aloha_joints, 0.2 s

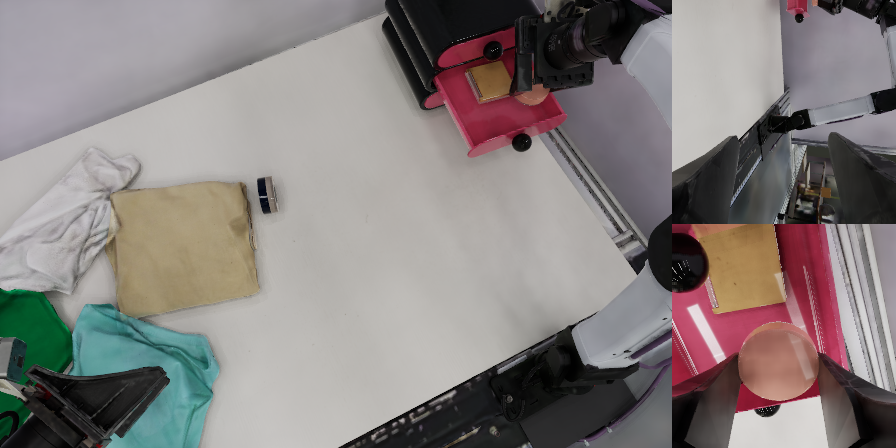R joints -23 107 95 -49 0 -1, 402 -467 148, 45 -16 -88, -35 -94 0, 55. L joints 14 61 40 -25 70 -35, 236 193 213, 46 -85 -25, -2 -29 96, 63. Camera 145 7 751, 29 -14 -95, -44 -90 0
[0.253, 1.066, 0.691, -0.440, 1.214, -0.619, 0.75, -0.398, 1.864, 1.653, -0.859, -0.006, -0.026, 0.65]

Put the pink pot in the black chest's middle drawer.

[0.253, 1.066, 0.691, -0.440, 1.214, -0.619, 0.75, -0.382, 1.861, 1.504, -0.687, 0.008, 0.000, 0.51]
